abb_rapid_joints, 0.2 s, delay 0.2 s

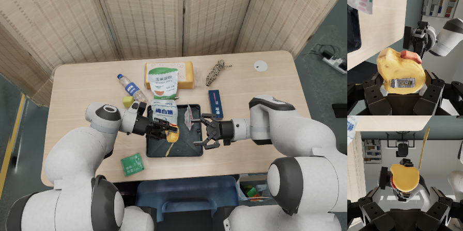R joints -3 2 -2 -154 83 87 -22, 344 -20 259, -5 100 0, -100 -5 0, 85. L joints -6 -9 12 -152 -64 96 -1, 333 67 263, -18 -93 -31, 13 -33 93, 69. Camera 34 48 1194, 38 1 -93, 0 -100 -1
T_ROB_R: MoveAbsJ [-2.9,2.4,-1.5,-154.3,83.1,87.2,-21.9], vmax, fine, tool0;
T_ROB_R: g_MoveTo 84.8;
T_ROB_L: MoveAbsJ [-5.8,-8.7,12.5,-152.3,-64.0,95.7,-0.8], vmax, fine, tool0;
T_ROB_L: g_MoveTo 68.5;

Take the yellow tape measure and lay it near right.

T_ROB_R: MoveAbsJ [-2.7,2.2,-1.3,-154.4,83.4,87.3,-21.8], vmax, fine, tool0;
T_ROB_R: g_MoveTo 84.9;
T_ROB_L: MoveAbsJ [-5.8,-8.6,12.5,-151.9,-63.9,95.7,-1.0], vmax, fine, tool0;
T_ROB_L: g_MoveTo 28.2;
